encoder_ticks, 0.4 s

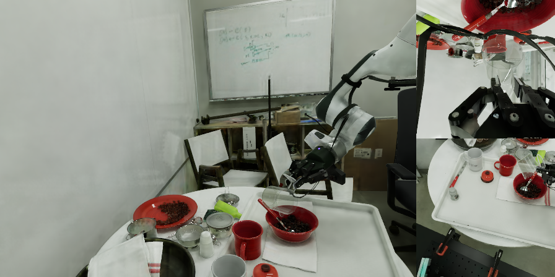R joints -53 38 17 -111 62 111 -144, 566 -157 187, 45 81 -37, -88 48 -1, 24. Camera 383 560 520, 55 -80 -24, -83 -55 -7
1447,2485,2238,782,2754,3313,406,24

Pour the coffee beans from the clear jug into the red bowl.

1450,2488,2237,782,2747,3309,414,0
